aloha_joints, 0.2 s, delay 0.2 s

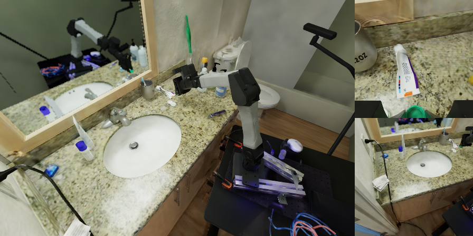R joints -37 118 89 -6 0 0, 450 -335 53, 66 -49 -57, -60 -80 0, 29. Camera 224 480 671, 20 -68 -70, -96 -28 0
[-0.638, 2.051, 1.555, -0.111, 0.007, -0.001, 0.39]

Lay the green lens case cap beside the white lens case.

[-0.640, 2.105, 1.528, -0.084, 0.007, -0.005, 0.00]
